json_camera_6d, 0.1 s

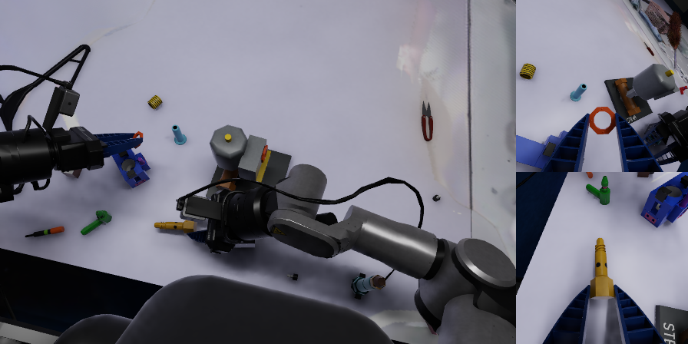R -135 116 753, -71 21 67, 9 -92 38, 29. L -252 -63 705, 76 -20 62, 65 31 -69, 33. Camera 776, 0 -37 -93
{"right": {"position": [-0.135, 0.116, 0.753], "rotation": [-0.694, -0.331, -0.639, 0.085, -0.919, 0.384], "gripper": 0.029}, "left": {"position": [-0.252, -0.063, 0.705], "rotation": [0.055, -0.927, -0.370, 0.652, 0.314, -0.690], "gripper": 0.033}}

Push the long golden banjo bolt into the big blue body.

{"right": {"position": [-0.126, 0.109, 0.736], "rotation": [-0.674, -0.350, -0.651, 0.100, -0.916, 0.388], "gripper": 0.000}, "left": {"position": [-0.239, -0.051, 0.692], "rotation": [0.022, -0.930, -0.367, 0.616, 0.301, -0.728], "gripper": 0.000}}
